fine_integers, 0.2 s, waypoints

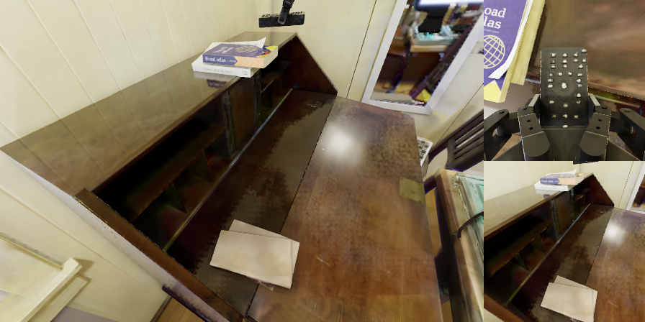R 696 -265 350, 34 10 -93, 29 -96 0, 54. Camera 423 419 444, 42 -59 -69, -85 -52 -7
69591,-26545,35037,-30045,-4473,-5565,5449

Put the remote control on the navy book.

74304,-15846,35721,-30447,-2520,-5944,1429
